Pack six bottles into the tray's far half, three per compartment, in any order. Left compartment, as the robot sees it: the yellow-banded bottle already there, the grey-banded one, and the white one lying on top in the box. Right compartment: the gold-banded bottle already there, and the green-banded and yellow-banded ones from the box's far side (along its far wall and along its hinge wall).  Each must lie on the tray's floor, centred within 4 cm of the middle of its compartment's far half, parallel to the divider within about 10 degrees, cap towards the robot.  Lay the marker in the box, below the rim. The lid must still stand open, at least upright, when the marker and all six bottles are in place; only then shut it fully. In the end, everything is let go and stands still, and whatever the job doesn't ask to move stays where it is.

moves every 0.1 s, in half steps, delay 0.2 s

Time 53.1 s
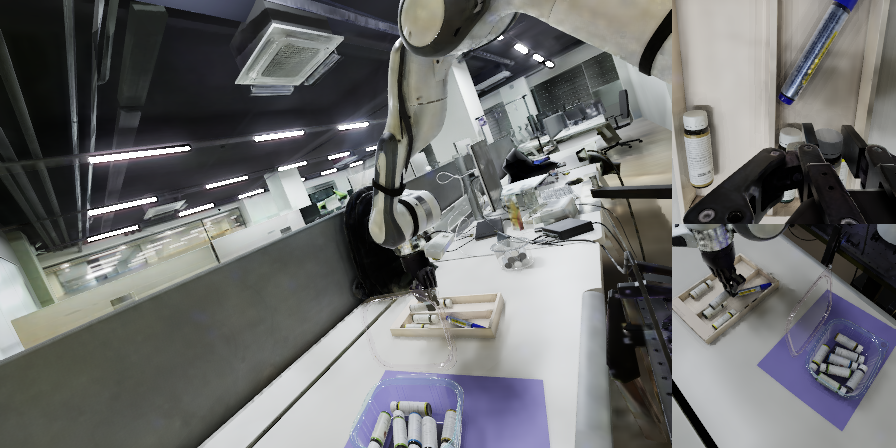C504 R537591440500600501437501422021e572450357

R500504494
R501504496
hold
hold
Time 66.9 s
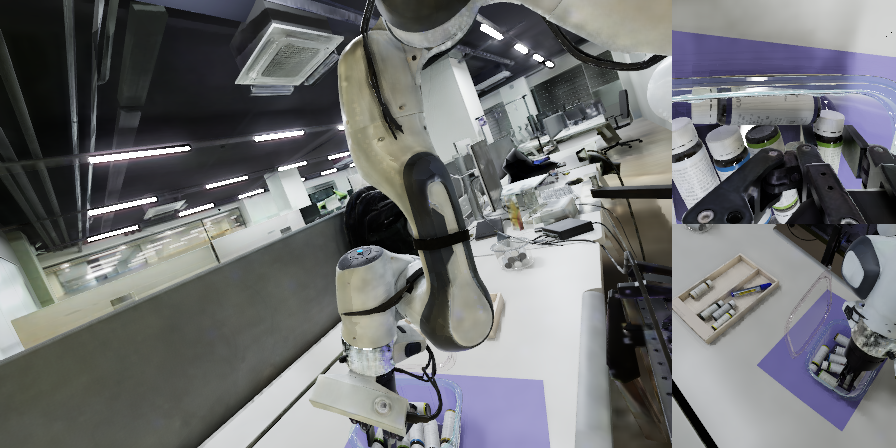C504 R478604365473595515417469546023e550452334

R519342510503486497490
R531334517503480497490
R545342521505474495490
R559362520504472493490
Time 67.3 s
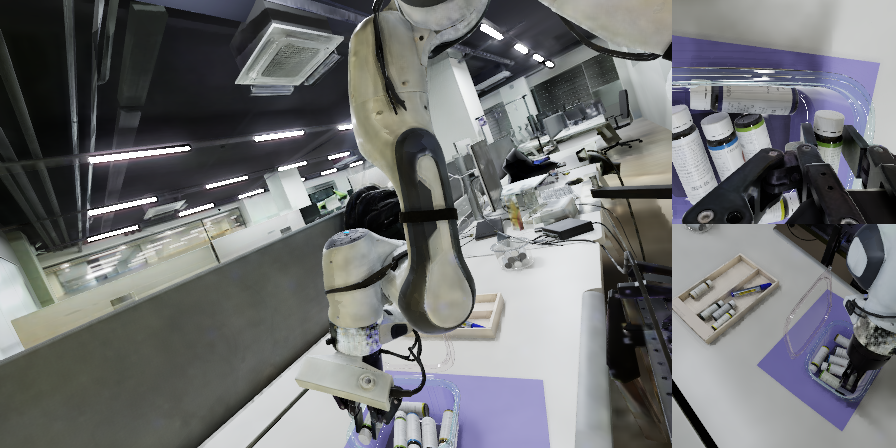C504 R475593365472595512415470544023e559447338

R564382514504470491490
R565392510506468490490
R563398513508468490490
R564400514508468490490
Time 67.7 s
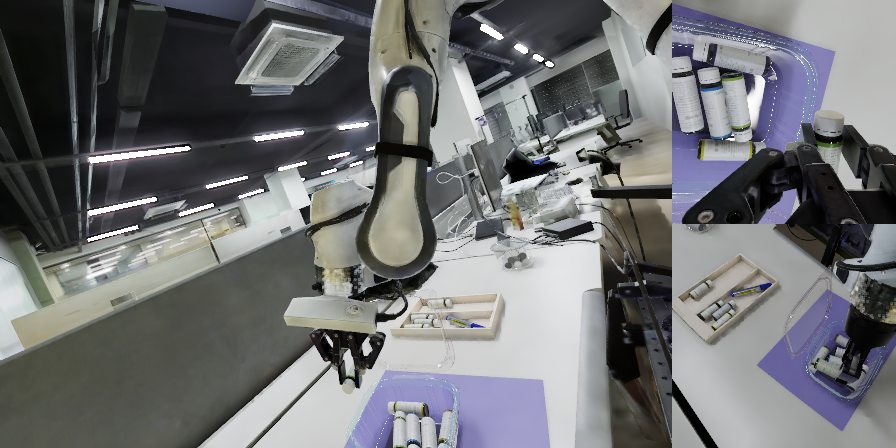C504 R476573369470595506411470533023e575437339

R564404516509468487490
R574390528509464487490
R567410526511470487490
R570384540510462489490
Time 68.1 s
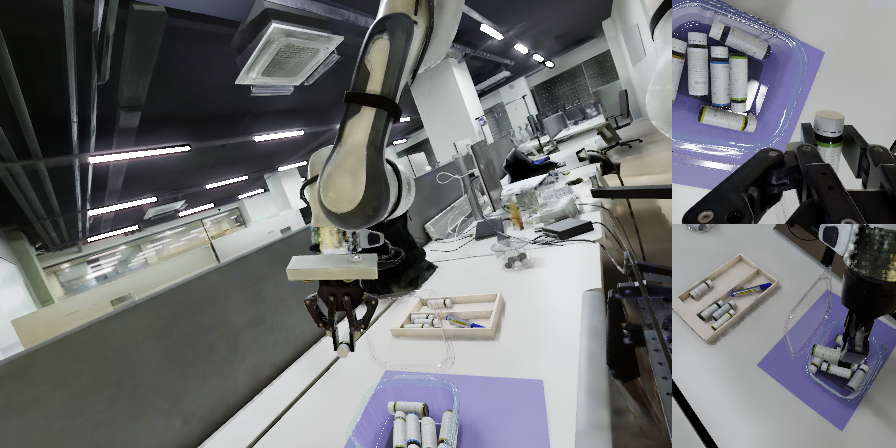C504 R480559372469595500407470519023e584431331

R579380556510458489490
R589374578508456492490
R598416600507460494490
R601462610505462495490
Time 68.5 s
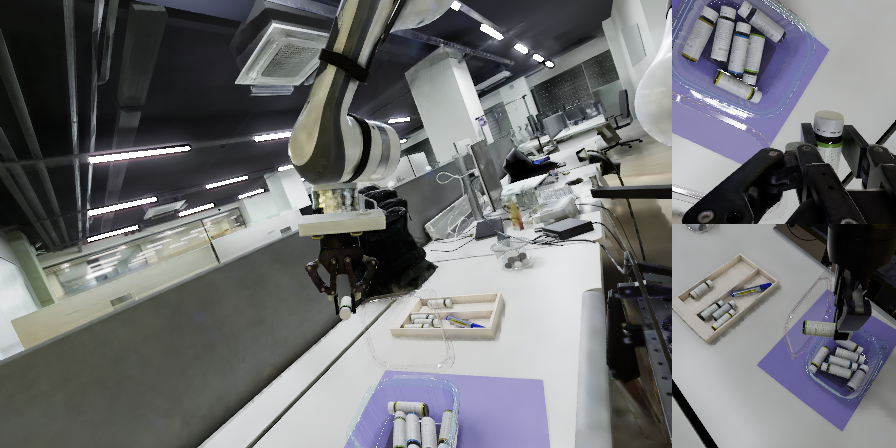C504 R487545378471596496404471500023e587428317

R604522615501462496490
R604564622497458497490
R599592627497456497490
R594604633496454499490
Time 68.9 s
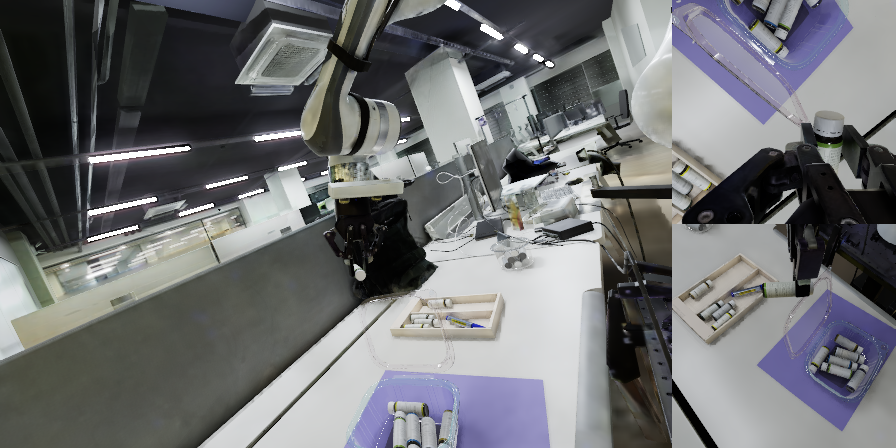C504 R500538395472596494406471481023e590428318

R587610635496456501490
R581612638497456503490
R577612637499456502490
R575612638499456502490
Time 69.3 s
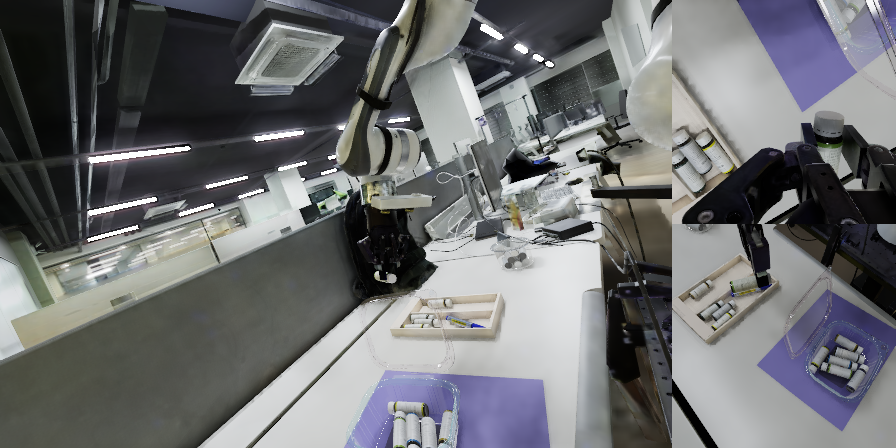C504 R515553414473595485413470462023e593432339

R574612636499456504490
R576612635497456503490
R577608631497456503490
R577606629497456503490
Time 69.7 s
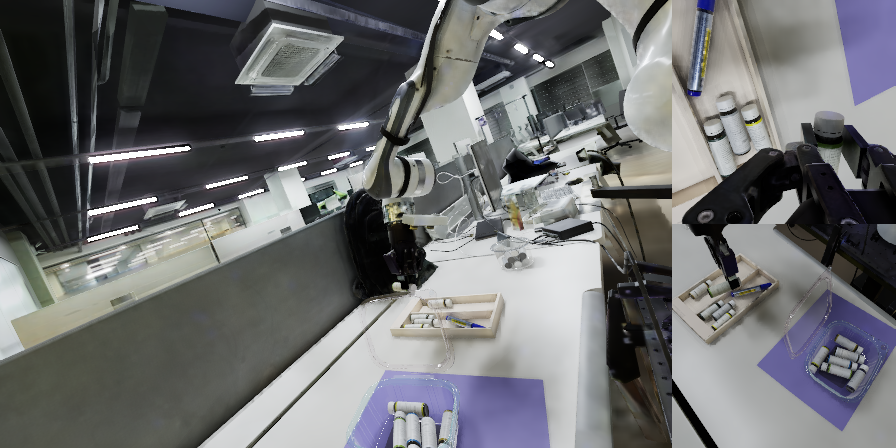C504 R526571433473594480424466445023e598445362

R562584610497464503490
R550566590498470501490
R530534560499480498490
R517508535500486494490
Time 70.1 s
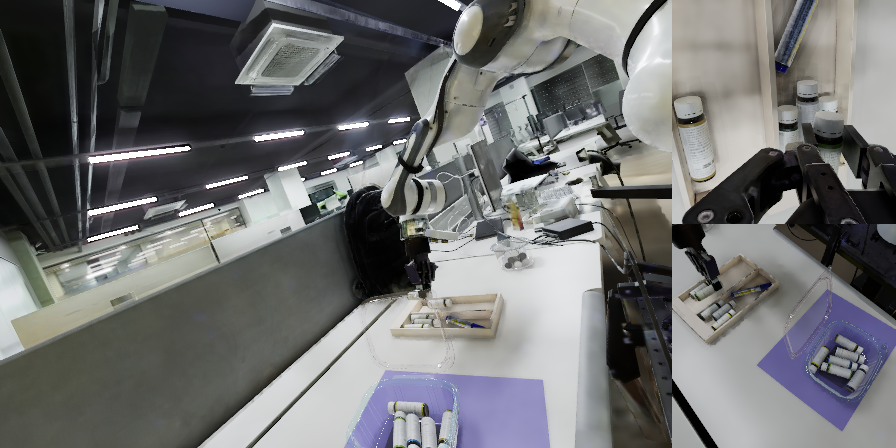C504 R537588450473592473437461432023e602462377

R511490518502492491490
R510480508502492491490
R509478504501494489490
R511480501501494489490
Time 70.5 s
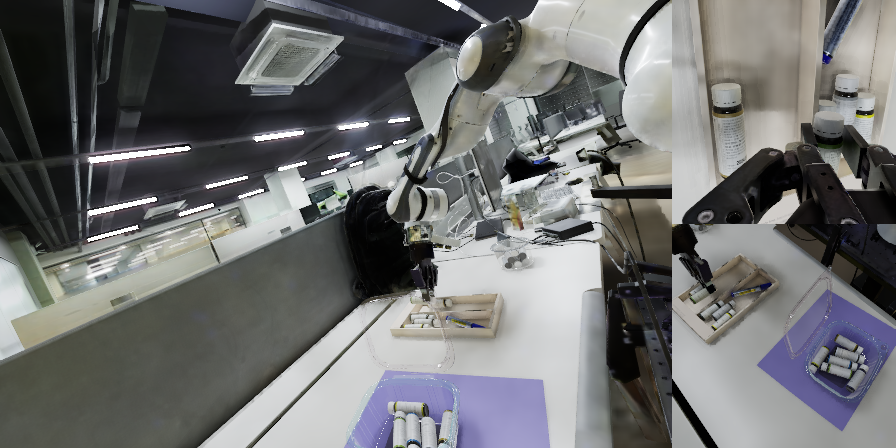C504 R538593455471591471442459430023e603470382

R510484499502496491490
R510488499502498491490
R510490497500502494490
R509492496
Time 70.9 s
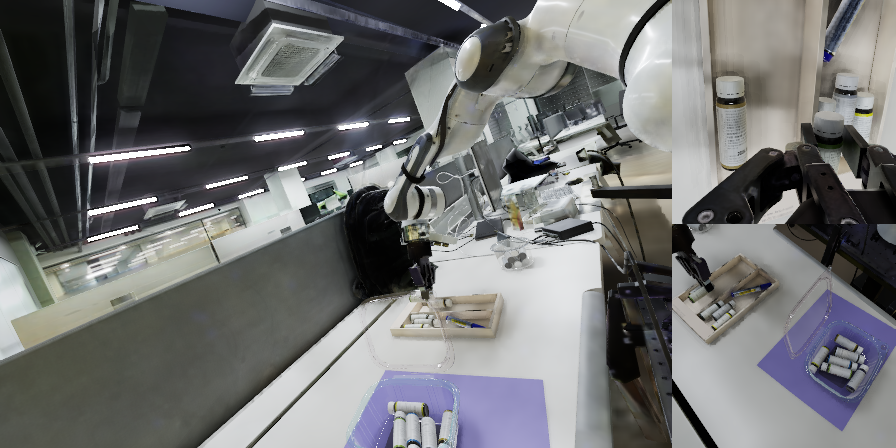C504 R538591456474592471443461427023e602470382

R507496496
R507500496
R505502495
R502502493
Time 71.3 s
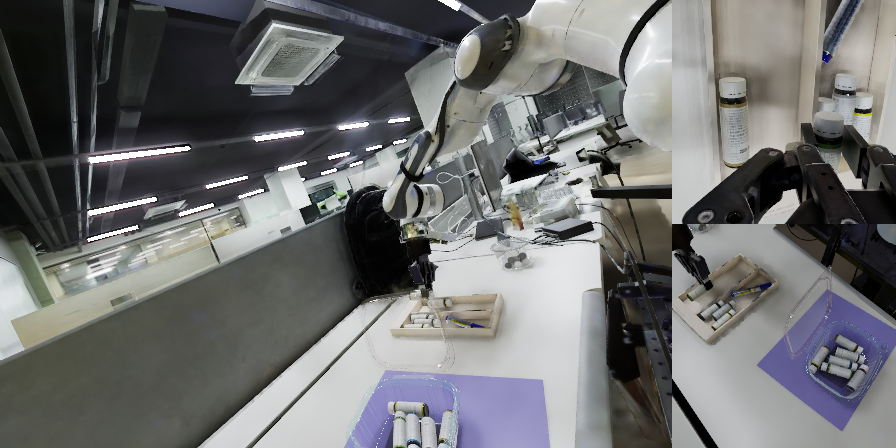C504 R539590456476593471442462428023e602469382

R500502494
R499500496
hold
hold
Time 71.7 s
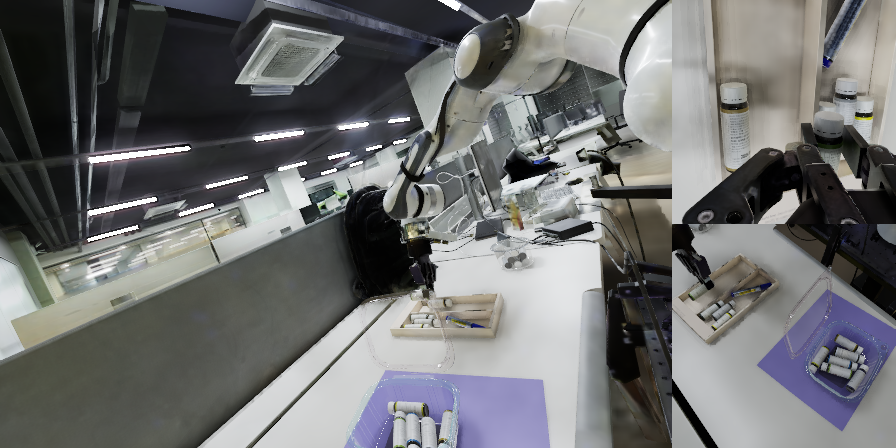C504 R540590456476593471442462428023e602469382

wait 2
R497502503
R497502503
R497502503
R497502503
R497502503
R494524508
R493546512
R493564512
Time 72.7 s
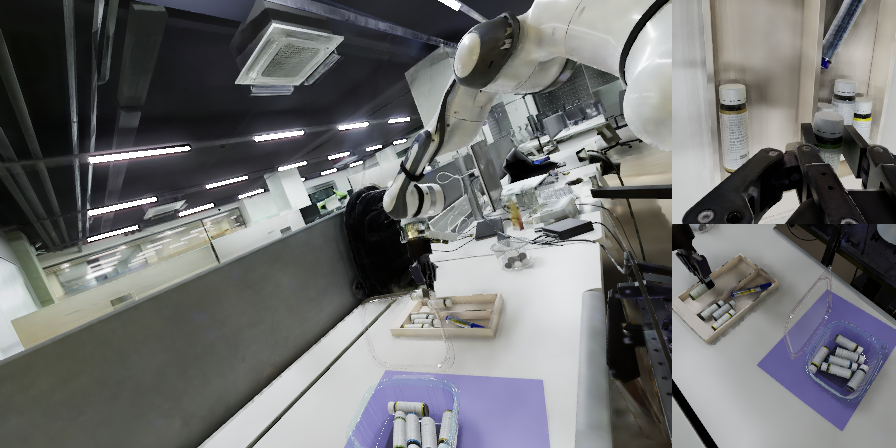C504 R540590455477593471442463428023e602469382

R490574511
R490566511
R489554515
R490534519
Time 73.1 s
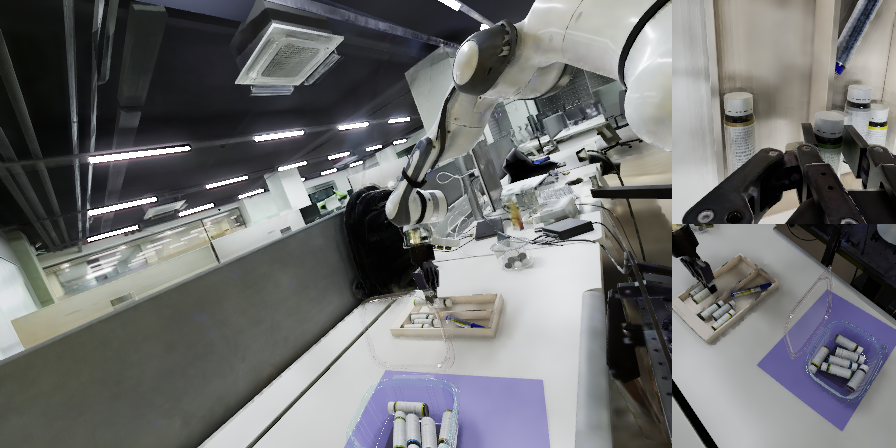C504 R540596455477593471441463429023e601471383

R490520519
R490514519501496502514
R492512517501496502510
R492512517501496502510
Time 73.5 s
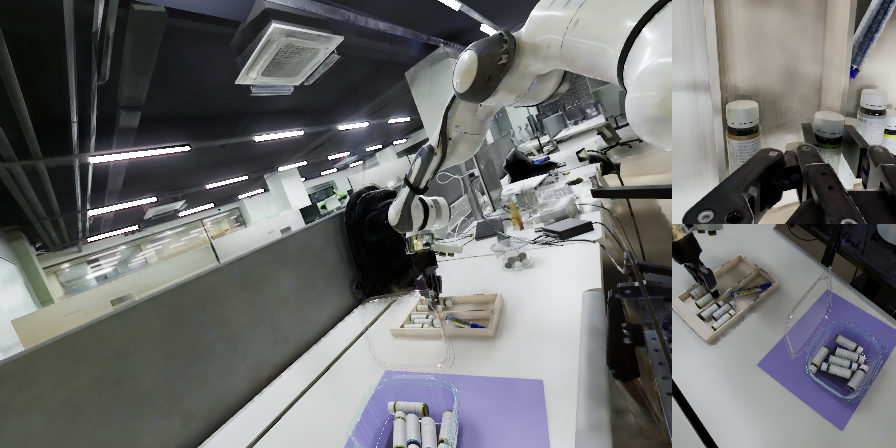C504 R540600455477593471440463429023e601474384

R493514514
R497514511
R500512506
R503506503
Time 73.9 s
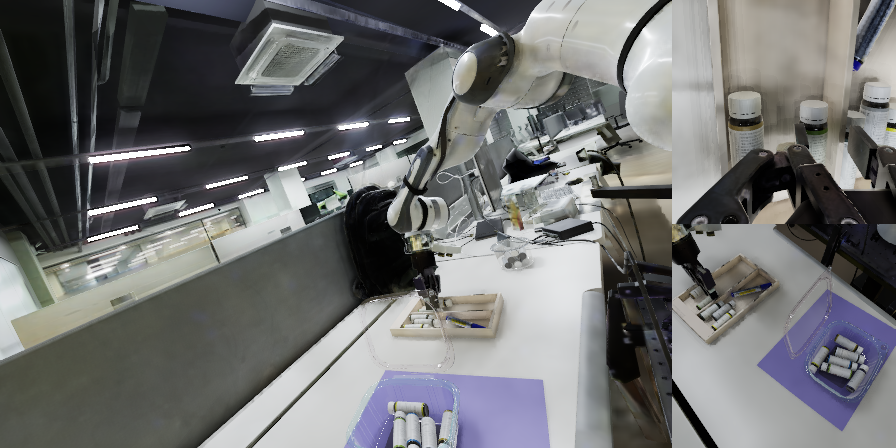C504 R539601456476593471441463429033e600475384

R502500499
R501498498
R501498496
R501498496
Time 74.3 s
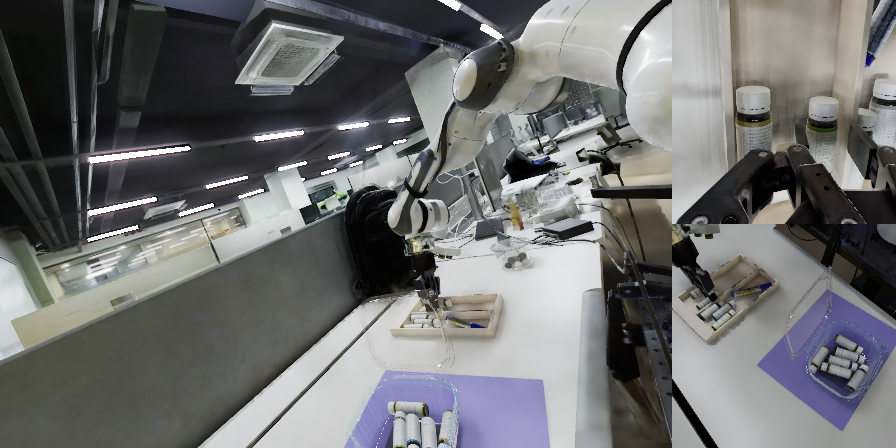C504 R539602457476593471442462428033e600477385

R505470495
R506444492
R501404479501506498500
R495372464501510496500
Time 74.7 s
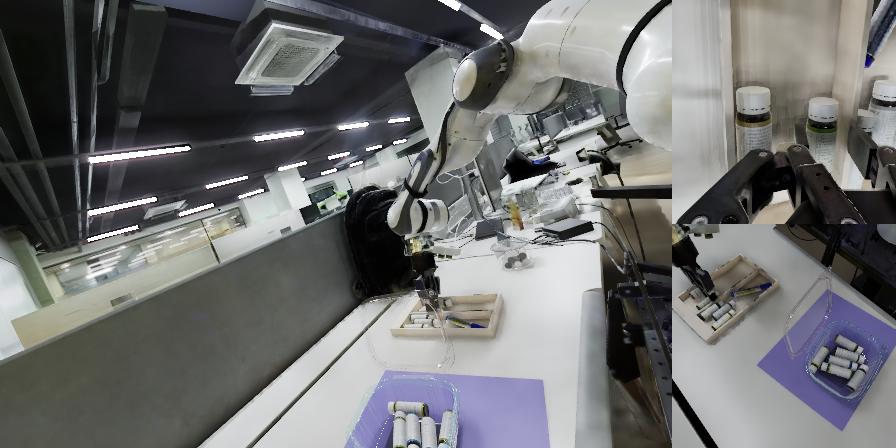C504 R539602457476593471442462428033e600476385

R475358418503528489540
R457358375504544484540
R446366340505554480540
R447376326510560477539
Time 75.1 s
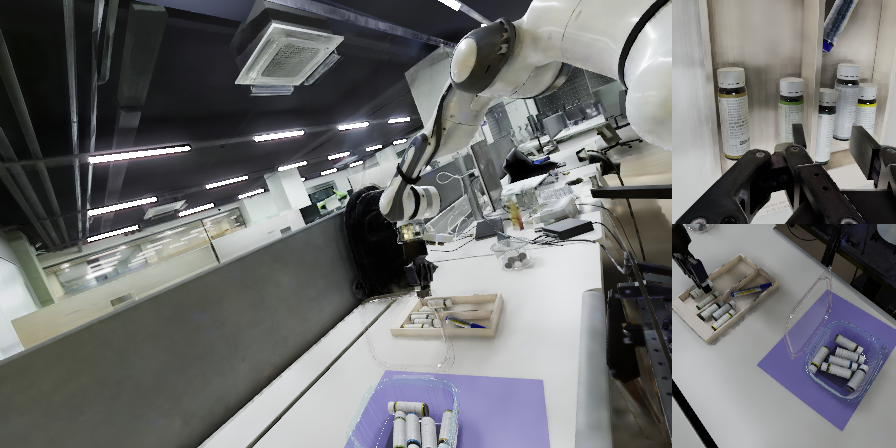C504 R536588456477594473438465430040e599467380

R452382322512564476531
R457384325515566478523
R462386330516568481515
R466388335518568483507
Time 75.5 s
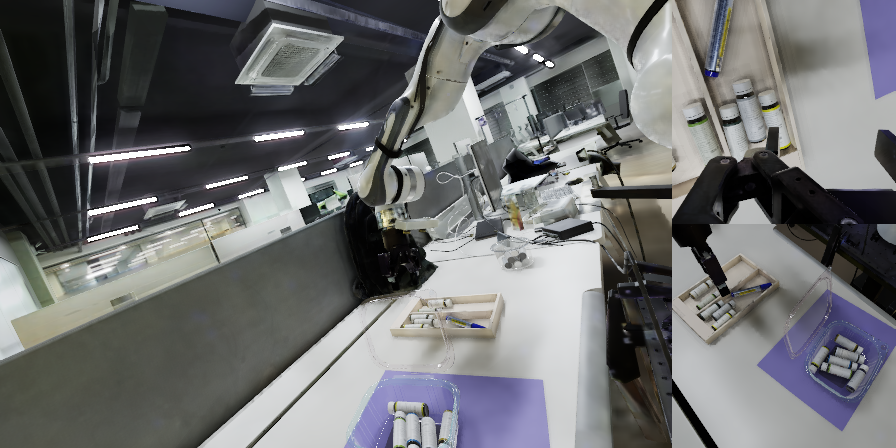C504 R522570435481596480420473447073e594447363

R467392339519570485500
R467396341519570487500
R463402342520570489500
R462406345523570492500
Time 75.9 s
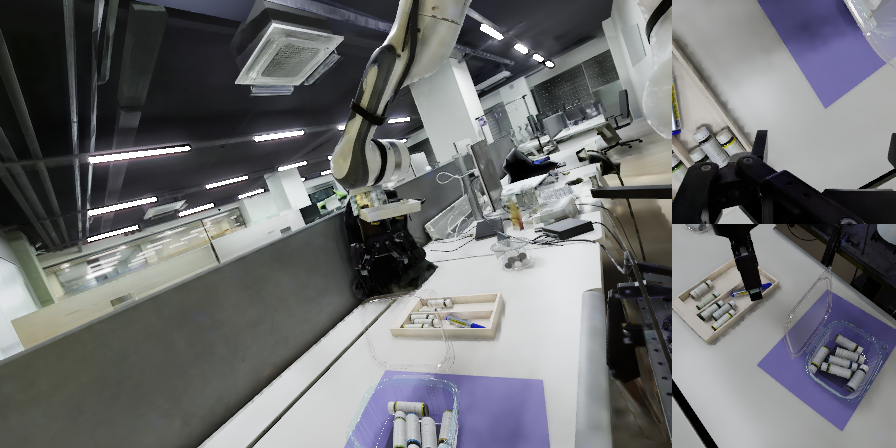C504 R511554413486598490406483471083e589433340

R465426356521566494500
R470444367519562495500
R484502399515552496500
R496552429512546497500
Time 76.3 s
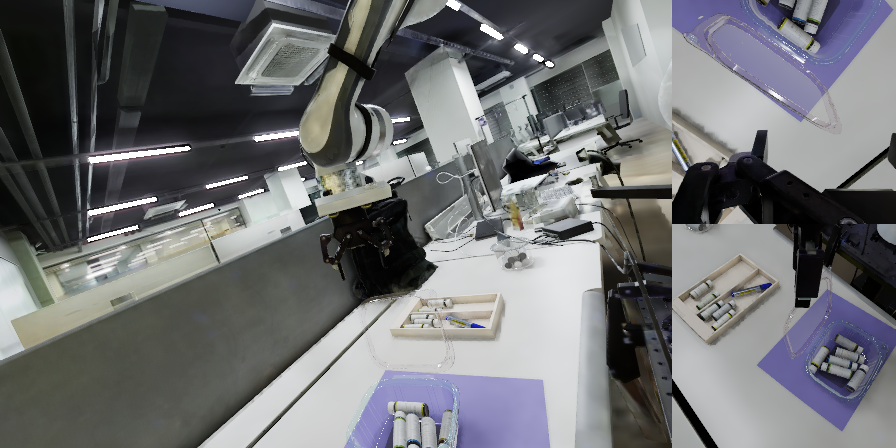C504 R499539390489599502401489499083e589427318

R504618458512540497500
R498664476511538501500
R494666483507532502500
R490654486502528506500
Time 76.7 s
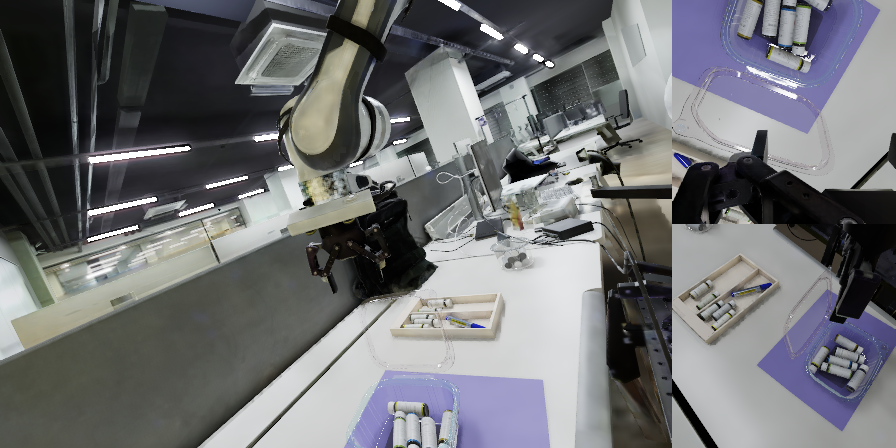C504 R495544378494599512402492518083e589427312

R487630489498524509500
R485614489500522508500
R484632488500522508500
R479652483502524508500
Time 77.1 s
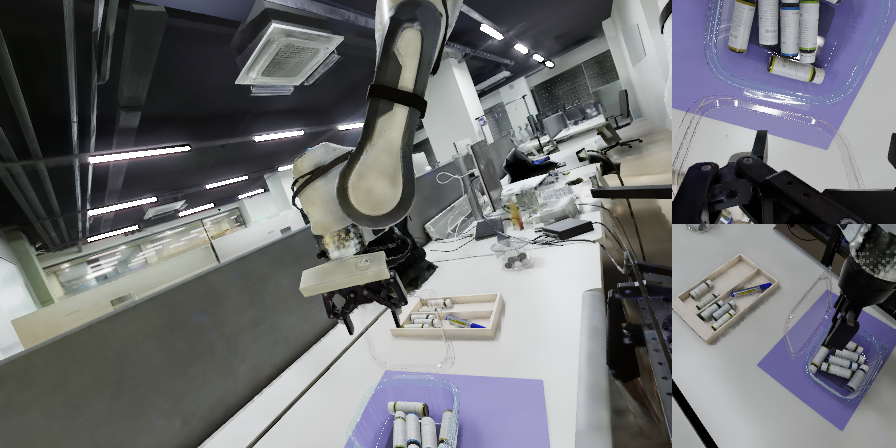C504 R495565377496599516404492528083e583431328

R477644481500524508500
R478630481498520507500
R480584487496516507500
R483544492498510507500
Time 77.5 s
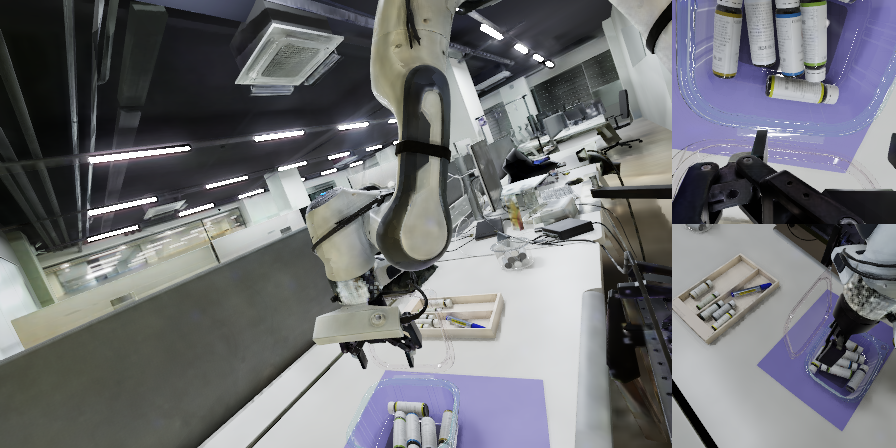C504 R494584376497598520407490536083e575438340

R486514493498508507500
R490500492498506509500
R496498491498504507500
R499500488498504507500
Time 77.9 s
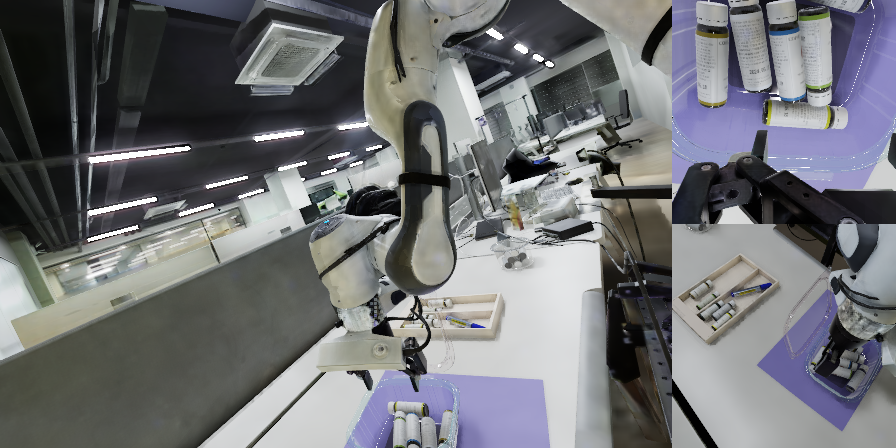C504 R492592376498598520409490540083e569443346

R501500487497504505500
R505502488
R508502490
R507500494
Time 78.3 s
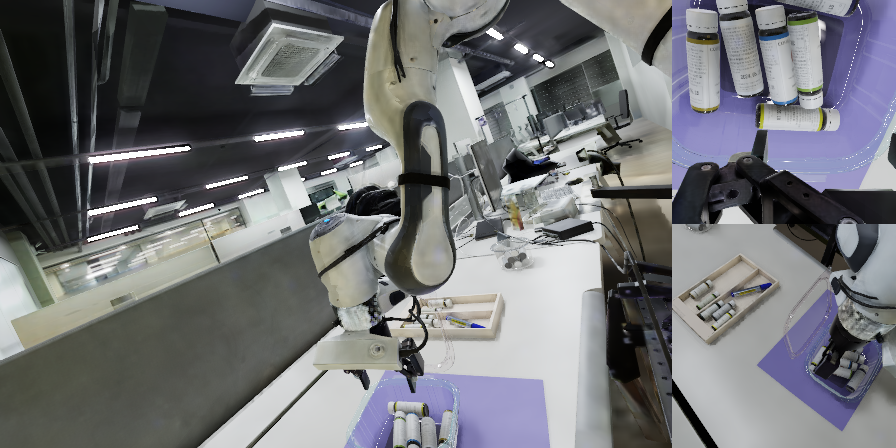C504 R491591376496598519410488541083e569443346

R506498498
R502496501
R502494501
R502494501
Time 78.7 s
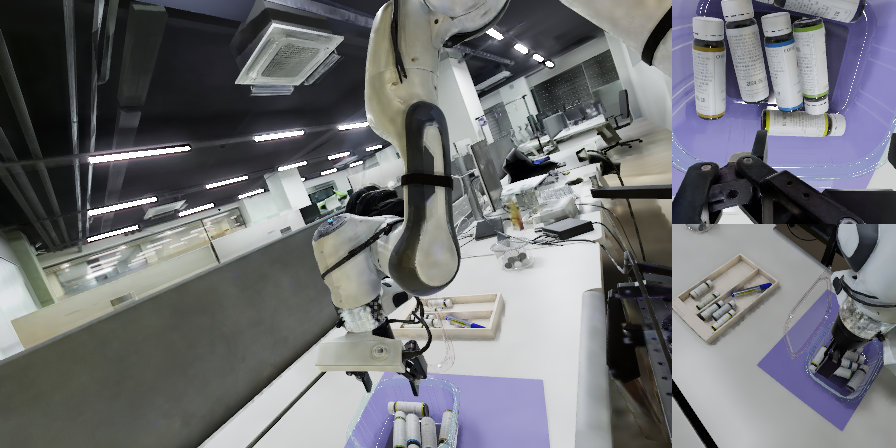C504 R491592375495598518410488542083e569443346

R502494501
R502494501
R502496499
hold
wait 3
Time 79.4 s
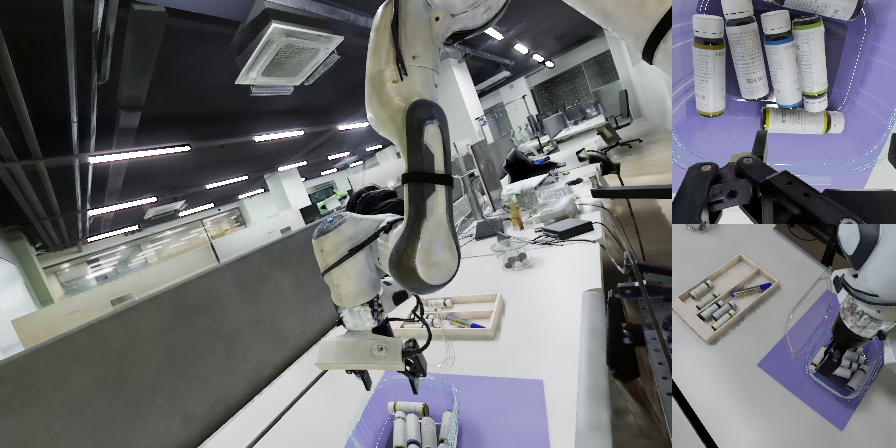C504 R492592375495598519410488542083e569443345

hold
R503520505
R507540511500498500500
R509556510
R504568507
R498568501
R494562500
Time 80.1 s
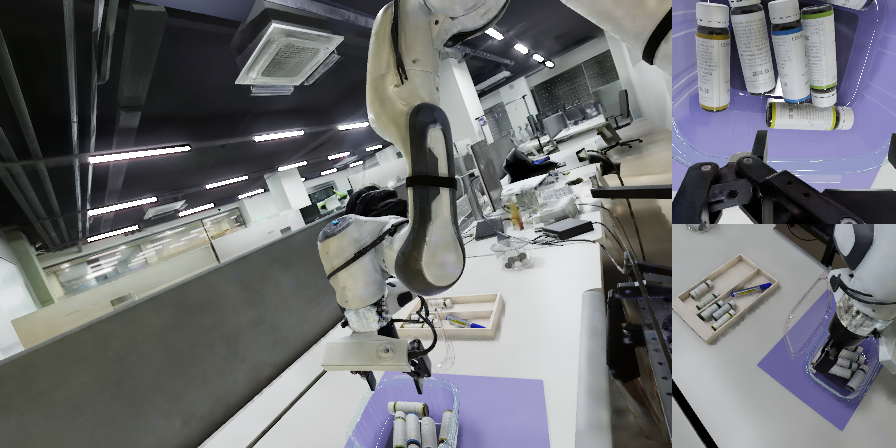C504 R494594376496598519410488542083e569444346

R486550504
R483544506
R478536510
R476530510
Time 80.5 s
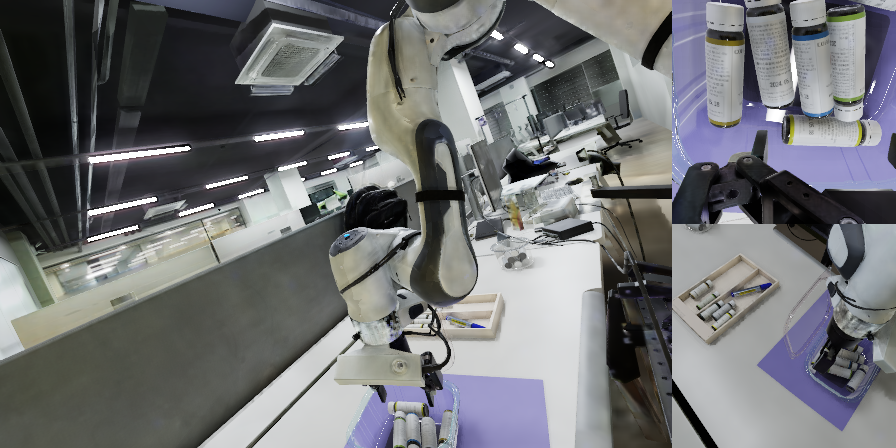C504 R496601375496598518410489542083e566447348

R476526510
R476524510
R480522509
R481522507
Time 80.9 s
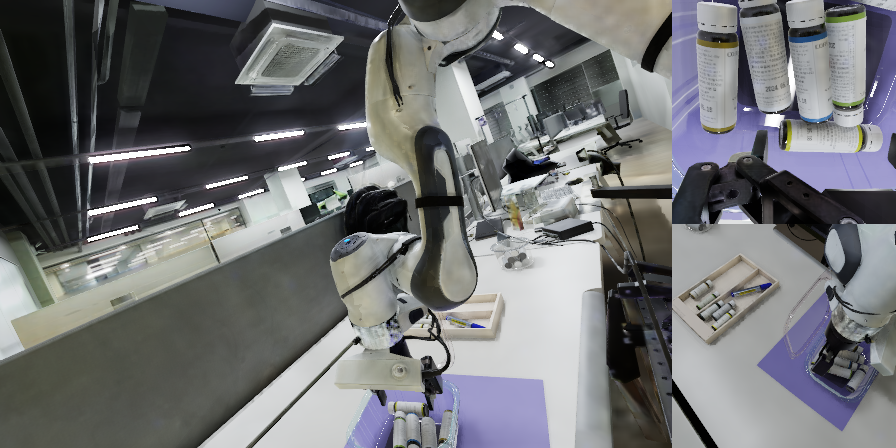C504 R495602376496598518410489542083e564448349

R483524506
R485528506
R485530506
R483532506
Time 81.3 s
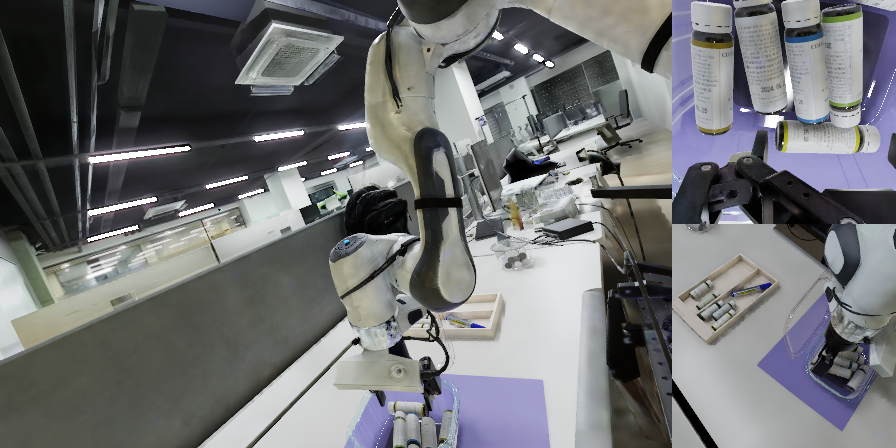C504 R495603376496598518410488542083e564449349

R483532506
R483530506
R485526504
R486524504
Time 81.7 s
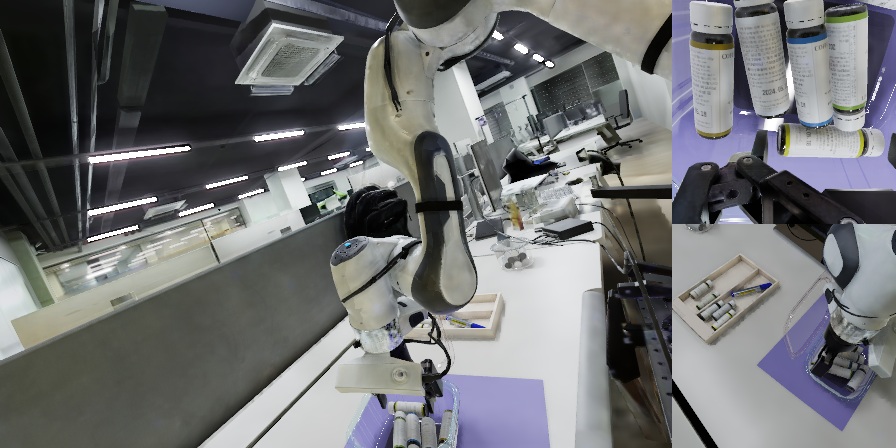C504 R495604376496598518410489542083e563449349

R486522504501498502460
R486520504501498502460
R486520504501498502460
R493522504502498499460
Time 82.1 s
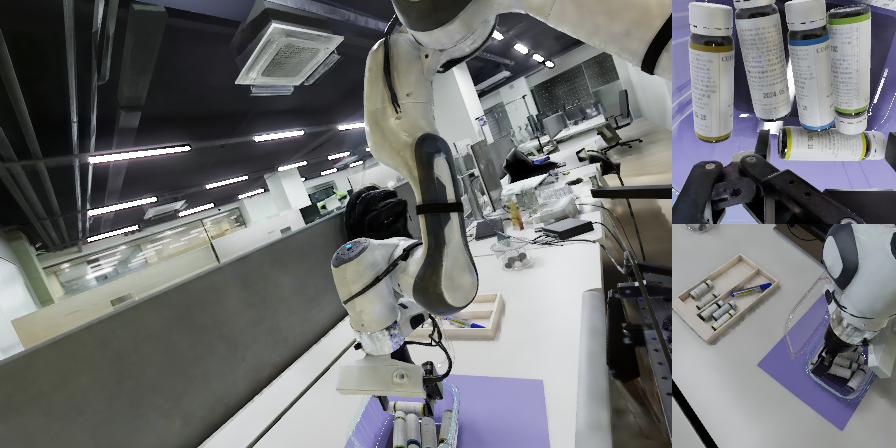C504 R495604376496598518410488542077e563450349

R496528501499498498460
R496528501499498498460
R496528501499498498460
R496528501499500498460
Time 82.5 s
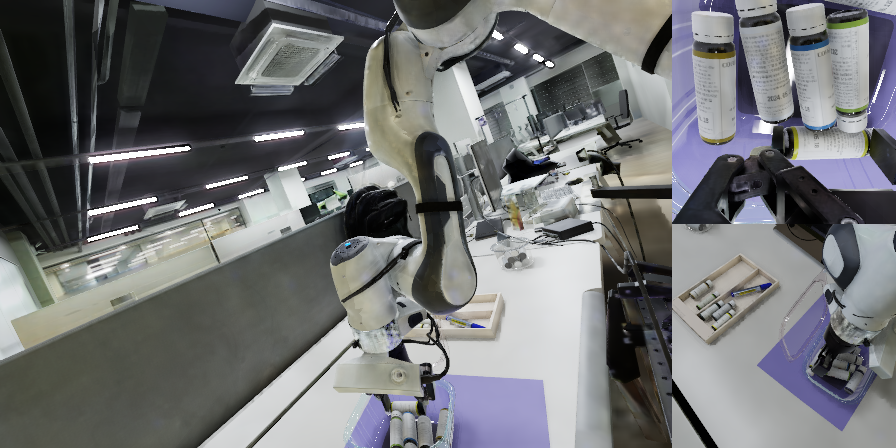C504 R494604376495598519410487541062e563449349

R496528501
R496526501
R496526501
R496526501
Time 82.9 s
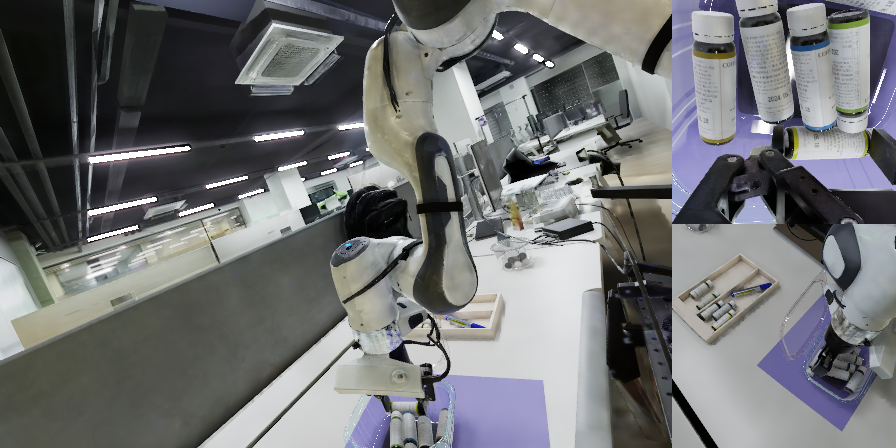C504 R494604376495598520410487541062e563450349

R500512494
R505498488
R500474484
R495448481
R490408478497494497490
R490372478500488494460
R503330489503472489460
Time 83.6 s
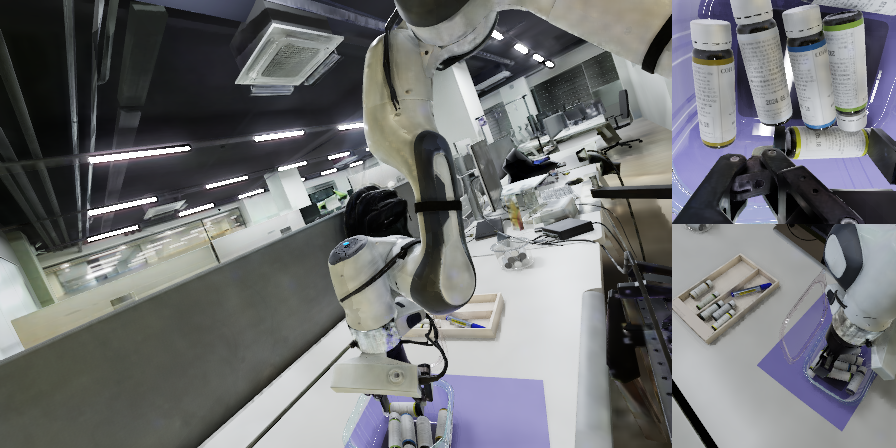C504 R492602375494598519410487542060e564448348

R518302497506458484460
R536288503505448480460
R547284506507442478460
R500500500500500500465
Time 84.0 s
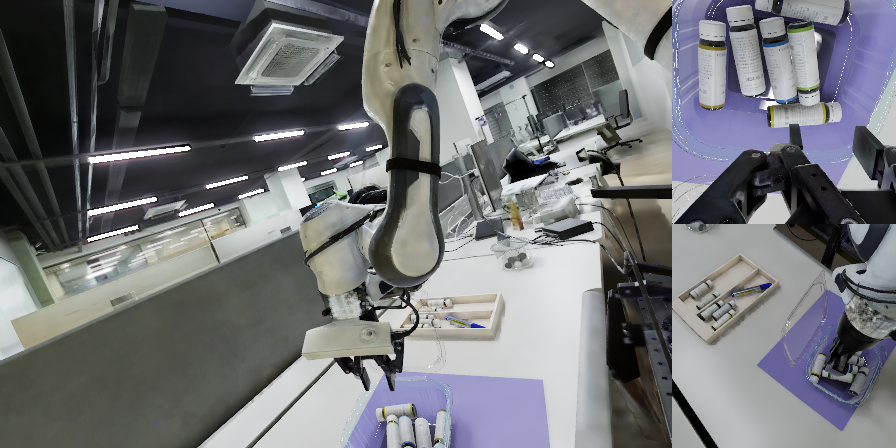C504 R487581373494598516405489531037e572439340

R500500500500500500474
R497552490494508502483
R495556489492506502491
R493534496494502502500
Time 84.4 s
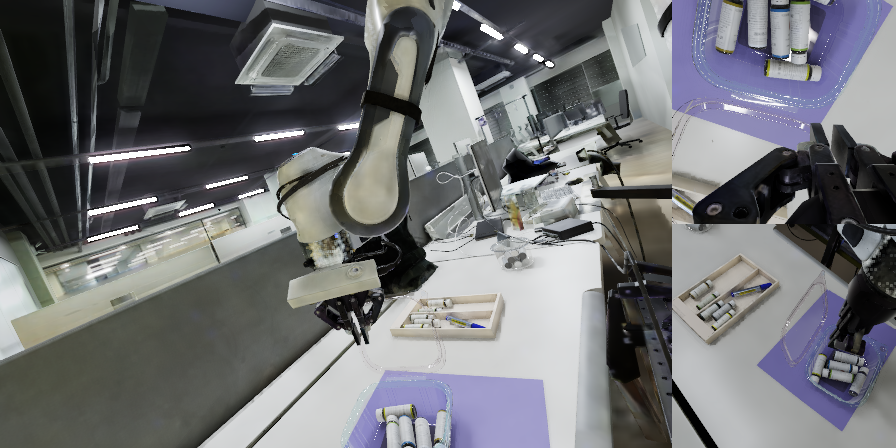C504 R488564375495598519402491519004e581432329

R490512501
R488498503
R488492503
R490494503
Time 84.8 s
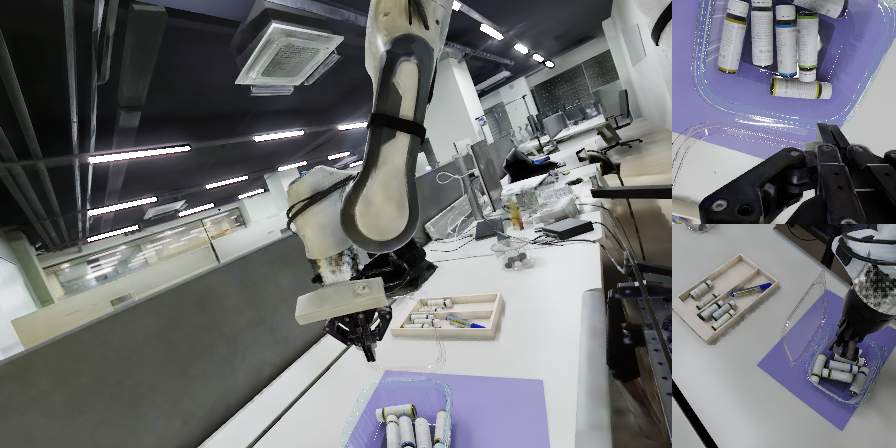C504 R488571374495599515403492521000e578434334

R496496501
hold
hold
hold
